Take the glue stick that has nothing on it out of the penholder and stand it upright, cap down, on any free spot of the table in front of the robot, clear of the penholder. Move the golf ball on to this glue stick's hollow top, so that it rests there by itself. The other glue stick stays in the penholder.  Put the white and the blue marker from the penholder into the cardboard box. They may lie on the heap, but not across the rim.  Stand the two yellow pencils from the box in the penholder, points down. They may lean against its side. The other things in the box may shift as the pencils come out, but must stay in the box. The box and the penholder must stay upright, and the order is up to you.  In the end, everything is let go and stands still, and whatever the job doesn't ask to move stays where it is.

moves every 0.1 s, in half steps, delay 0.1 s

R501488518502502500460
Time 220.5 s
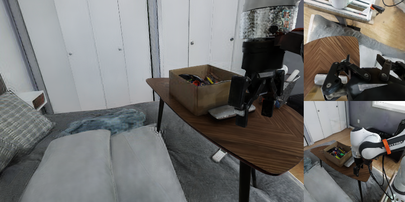C525 R552557334500599485415492448088e626457257

R501478534502504500460
R502450576506508498460
R506424615508510499460
R505412643508512499460
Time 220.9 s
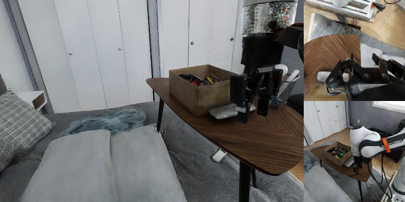C525 R552554339499599488414493449061e625457258

R507412653506514496460
R506426659504512496470
R506440663502510494480
R506458669502508494489
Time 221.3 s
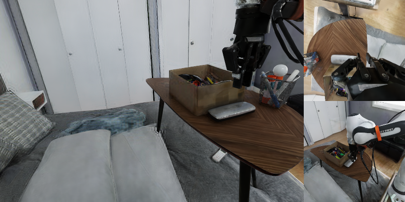C525 R553542361497600495411495455022e620454266

R505472675500506496500
R505480679500506496500
R504484685502504496500
R504486689502504498500
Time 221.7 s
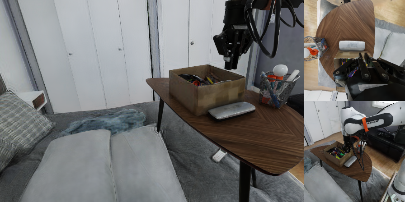C525 R555538385498600498409497460016e613453282

R502486689504504498500
R502486687504504498500
R501486683504504498500
R501486648
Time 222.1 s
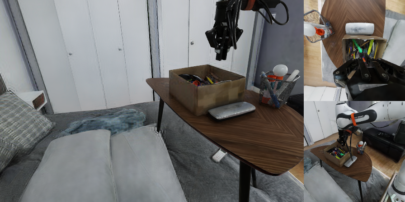C525 R556536410498600502407498463016e607455300

R502488614500500498500
R501488570
R501486538
R503486516
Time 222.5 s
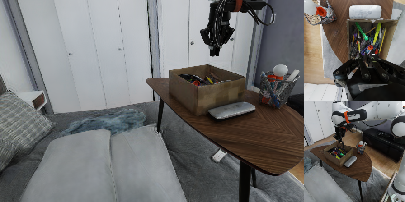C525 R555537426497600504407498464016e604460313

R506486506
R506486504
R506490504
R504496504
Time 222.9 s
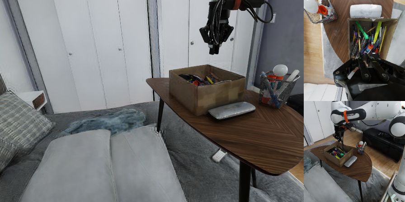C525 R555535427498600503407499464016e603461314

hold
R502504502
hold
hold
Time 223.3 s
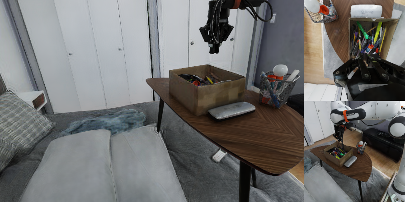C525 R556535428498600503407499463016e603461315

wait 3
R498512498504500500500
R498526498508500503500
R494564500516500505500
R492596497523500508500
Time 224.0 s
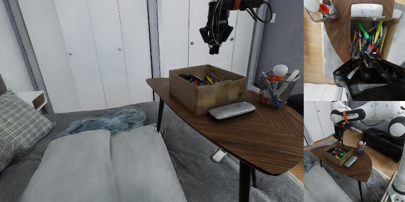C525 R555536429498600504407500463016e603461315

R493616489525498510500
R493620479527498510500
R498594476520498507500
R500566476514498505500
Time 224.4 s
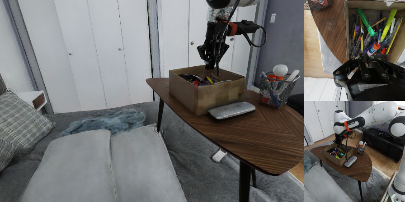C525 R554553432494599514407500463016e603461315

R499538480510500503500
R497526486508500503500
R497518488506500502500
R495516488
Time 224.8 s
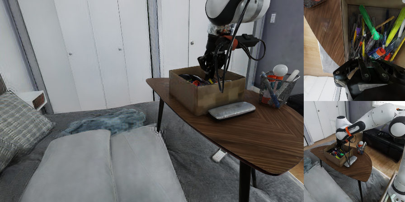C525 R554561431493598517408500462016e603461315

R495510490
R495506492
R495504492
R495504492
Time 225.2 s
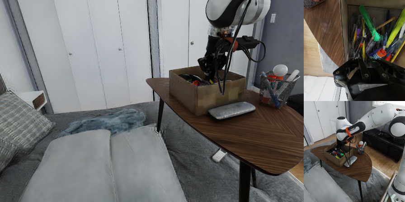C525 R554562430493598517408500462016e603461315

R495504492504500502484
R495504490504500500484
R497500490502500500487
R499496492502502500495
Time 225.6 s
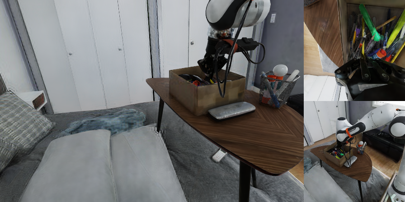C525 R553563430492598519408500461006e603461314

R501496492500502500495
R502498494500502500495
R502498494
R502500494
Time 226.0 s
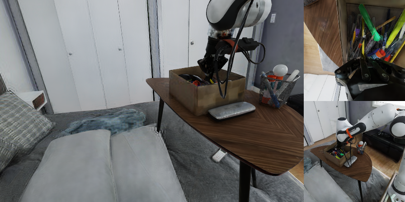C525 R553563430492598520408500461006e603460313

R502502494
R500502496
R498498506
R493492516
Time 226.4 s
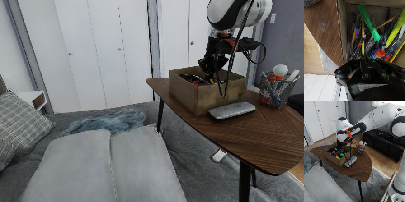C525 R553562430492598520408500462006e603460313

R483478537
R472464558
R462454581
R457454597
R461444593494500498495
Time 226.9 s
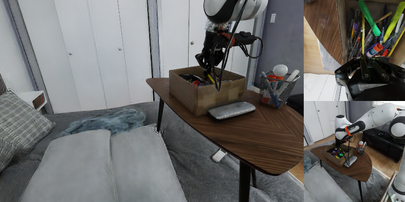C525 R551557433492598520407500462006e603461315

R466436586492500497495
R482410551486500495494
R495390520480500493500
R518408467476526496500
